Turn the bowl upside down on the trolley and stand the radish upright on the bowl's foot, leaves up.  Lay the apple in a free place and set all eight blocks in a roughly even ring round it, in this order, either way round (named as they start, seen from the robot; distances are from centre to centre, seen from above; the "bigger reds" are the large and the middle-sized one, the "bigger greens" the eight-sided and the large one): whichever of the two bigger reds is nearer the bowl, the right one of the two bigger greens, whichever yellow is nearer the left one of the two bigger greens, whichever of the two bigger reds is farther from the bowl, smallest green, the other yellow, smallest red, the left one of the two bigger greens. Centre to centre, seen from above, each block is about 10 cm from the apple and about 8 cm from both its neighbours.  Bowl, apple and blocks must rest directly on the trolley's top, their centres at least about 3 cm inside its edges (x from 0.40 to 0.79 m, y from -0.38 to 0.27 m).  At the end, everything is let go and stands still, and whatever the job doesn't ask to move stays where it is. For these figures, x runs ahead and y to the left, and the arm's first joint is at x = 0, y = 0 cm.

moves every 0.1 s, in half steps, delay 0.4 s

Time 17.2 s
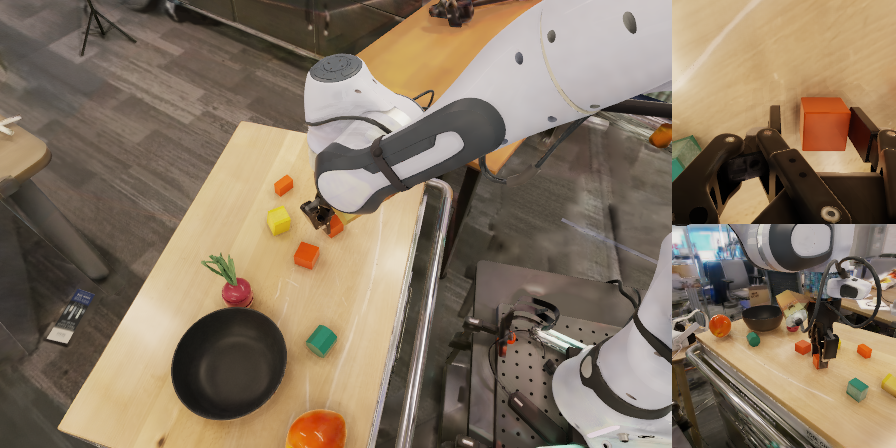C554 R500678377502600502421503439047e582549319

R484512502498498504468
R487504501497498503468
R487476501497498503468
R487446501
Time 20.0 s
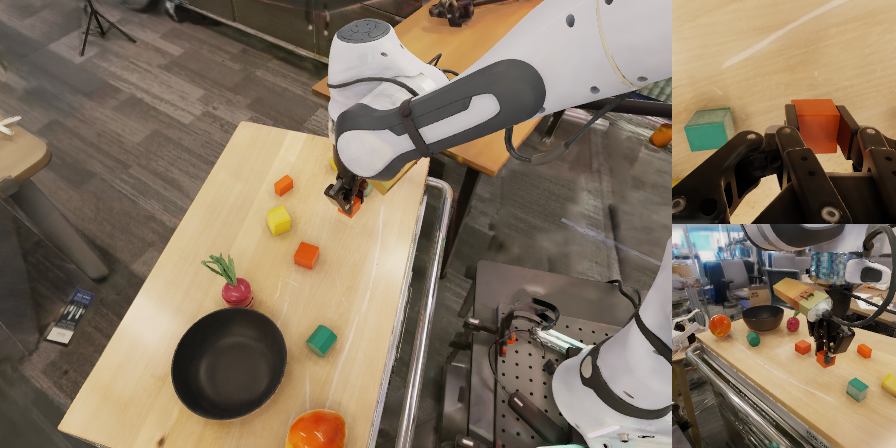C554 R509669382500600499442499418032e592545319

R562516512505466502490
R548514510505474502490
R534518507507480503490
R524524504507484503490
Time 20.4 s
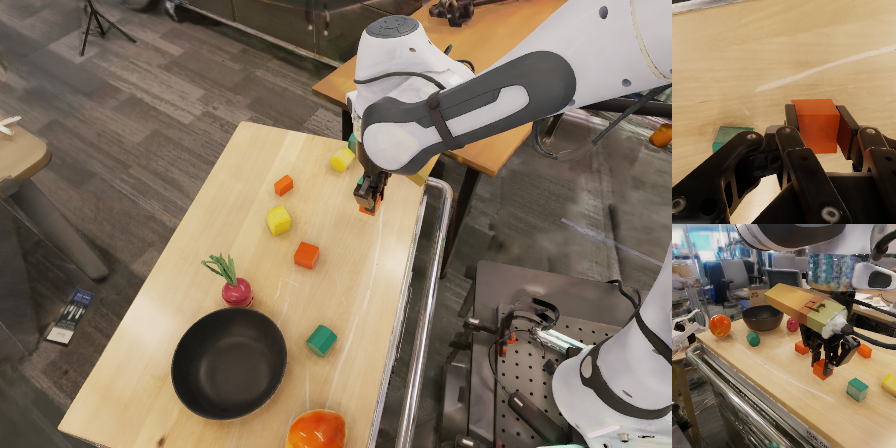C554 R519670383501600497458498409032e597544319

R519526502507486503490
R518526504505488502490
R515520507505492502490
R509520509505496502490
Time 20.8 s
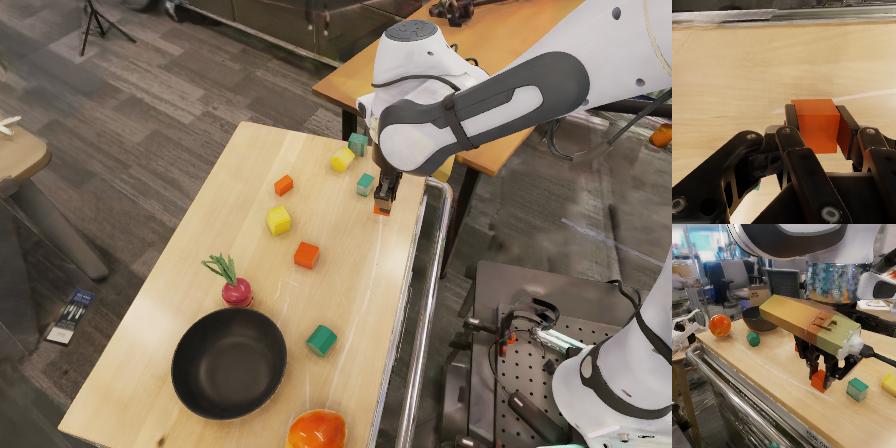C554 R524672384501600498469498405032e599544319

R508522508505498502490
R506526507
R505530509
R503526508
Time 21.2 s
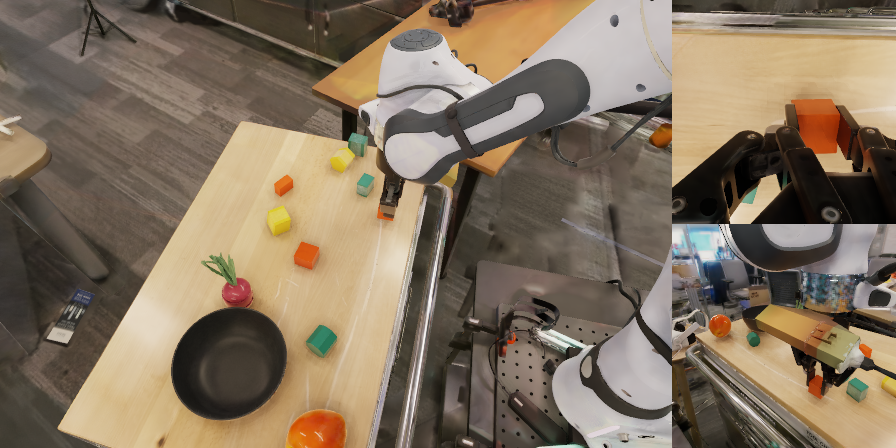C554 R525674384501600498473498404032e599544319

R503520508
R501516507
R501512507
R501510507
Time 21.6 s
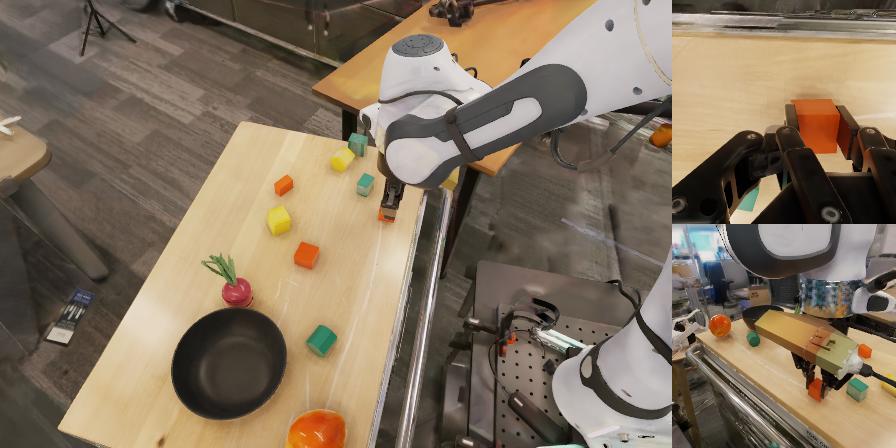C554 R526676384501600498474499404032e598544319

R501510507
R503510503
R500508500
R499504497
